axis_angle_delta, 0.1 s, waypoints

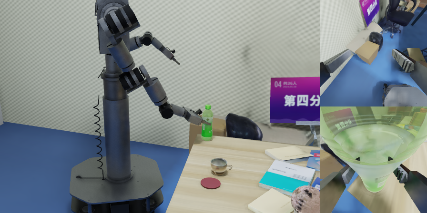R 528 -251 110, 90 7 -44, 8 -100 0, 50. L 499 429 312, 73 1 -68, 2 -100 1, 78. Base. Camera -88 -2118 916, 17 92 -34, 98 -18 0

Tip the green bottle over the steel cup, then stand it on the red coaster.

right position: 0.0 0.1 0.1; rotation: -0.10 0.98 0.15 0.7; gripper: 3.5
left position: 0.0 0.0 0.1; rotation: -0.03 0.03 -1.00 0.3
base: -0.1 -0.1 -0.1
